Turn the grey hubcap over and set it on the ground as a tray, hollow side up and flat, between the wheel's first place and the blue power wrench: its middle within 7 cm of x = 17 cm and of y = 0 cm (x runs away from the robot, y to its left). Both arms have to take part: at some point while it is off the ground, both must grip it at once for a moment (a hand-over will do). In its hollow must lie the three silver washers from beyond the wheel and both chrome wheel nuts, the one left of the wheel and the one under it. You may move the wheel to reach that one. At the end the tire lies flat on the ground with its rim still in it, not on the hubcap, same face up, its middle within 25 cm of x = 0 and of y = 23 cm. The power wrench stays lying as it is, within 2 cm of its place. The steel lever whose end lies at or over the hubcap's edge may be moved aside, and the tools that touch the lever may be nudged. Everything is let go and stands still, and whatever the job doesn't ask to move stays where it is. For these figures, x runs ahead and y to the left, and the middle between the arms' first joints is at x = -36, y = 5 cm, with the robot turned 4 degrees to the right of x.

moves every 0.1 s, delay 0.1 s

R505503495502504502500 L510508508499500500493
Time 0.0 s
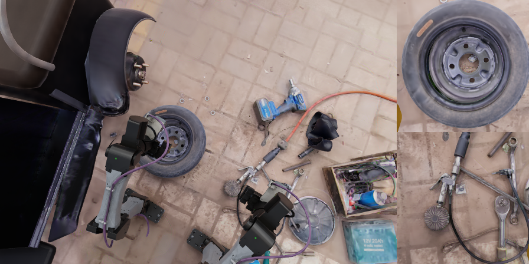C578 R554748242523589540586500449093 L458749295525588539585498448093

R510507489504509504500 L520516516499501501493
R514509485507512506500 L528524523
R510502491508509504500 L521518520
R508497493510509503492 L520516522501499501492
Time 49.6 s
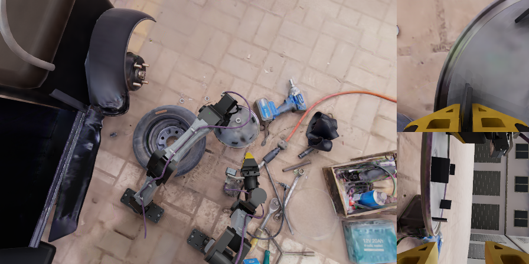C578 R546782283493510599499400510030 L522794328521593529586496450004

R468525478480495531500 L518524494504520498497
R467529478478496533500 L519527489504524500497
R464530478477496535505 L522527488504524499497
R463530477476497537505 L524527488504524498497
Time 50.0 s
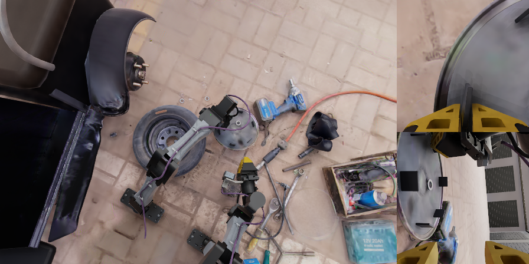C578 R542780278492516598519403518032 L524803327524593529577500437004

R462532477475497538505 L520532490503519497497
R461533476474497538500 L515539492501514497497
R461532476474498539500 L512539494500510497497
R461530476474498538500 L511537495500507497497
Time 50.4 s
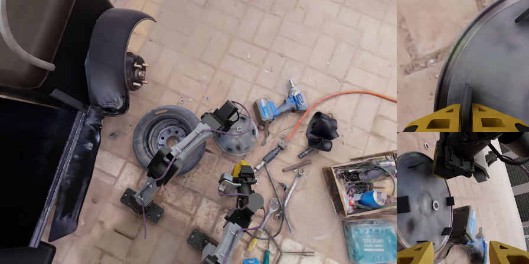C578 R537781274488525596540412527037 L527810326527592529569502428003

R461527476475498538500 L510534495499506497497
R462524476475498537500 L508535493498505498497
R462520476476499537500 L507532492496504499497
R461515477477498537500 L506529491496504499497
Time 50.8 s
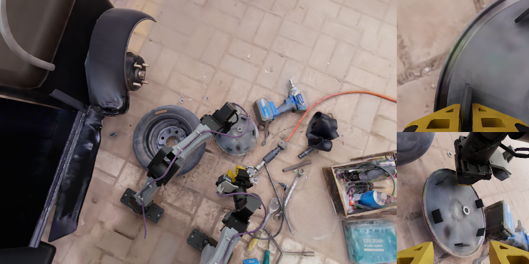C578 R532785269483536592562432538037 L528813327530590531568503427003

R460512477478498537506 L505527490495504500497
R460510476479498537506 L504526489495504500497
R458509475479497537500 L504526489495504501515
R457508475480497537500 L504526489495504501515
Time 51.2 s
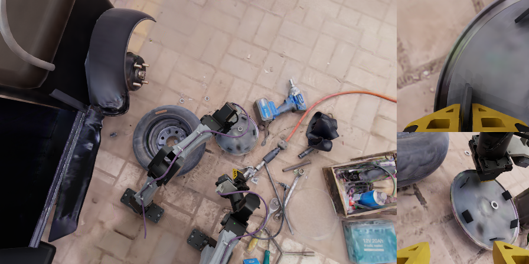C578 R527787266478543587579456542042 L529814327531590532568503427005

R456506475480496537500 L502509489495504501511
R456505474480496538500 L499490491496503502500
R462503479484496530500 L497469494497500502500
R468502483488495523500 L496455497497497502500
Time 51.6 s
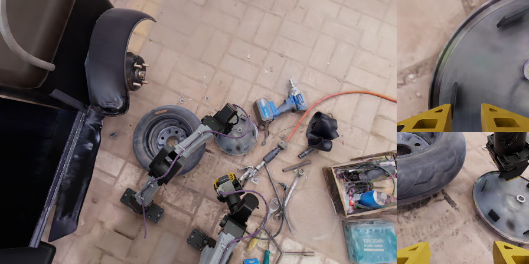C578 R521788262470548583589482543042 L530816326533590528566500425017

R472501486492494517500 L496447499499496502500
R475500487493493514500 L486453509499493502505
R476500488494493512500 L475463517498490502505
R476499489495493512500 L472473518498490503500
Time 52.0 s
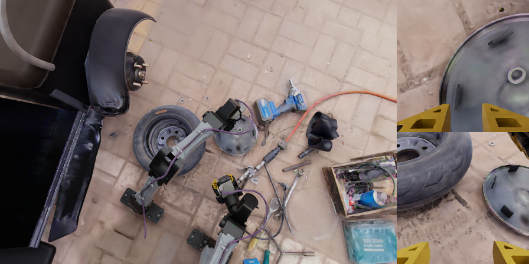C578 R519788260467549581590491542042 L532805327533590529567499426020

R479500490496493510500 L466483527499488503507
R484501491496495508500 L463491533499487503507
R490503493496497506500 L462497537499486503500
R494503495497498504500 L462501540499486503507
